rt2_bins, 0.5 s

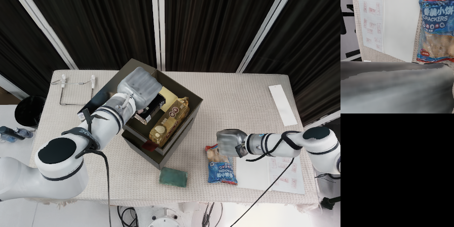R 374 -251 165, 0 -57 -82, 1 82 -57, 85, tips -24 81 130, -33 151 138, -31 81 79, -47 80 71, -69 77 75. L 452 70 337, -2 2 -100, 81 -58 -3, 88, tips 11 77 134, 23 151 144, 27 77 83, 41 81 70, 58 76 64. Camera 210 1 861, 37 -2 -93, 1 -100 2

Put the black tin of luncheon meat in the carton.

0 128 128 128 128 128 128 28 128 128 128 128 128 128 128 128 128 128 128 128 128 128 128 128 128 116 128 128 128 128 128 128 128 128 128 128 128 128 128 128 128 128 128 128 128
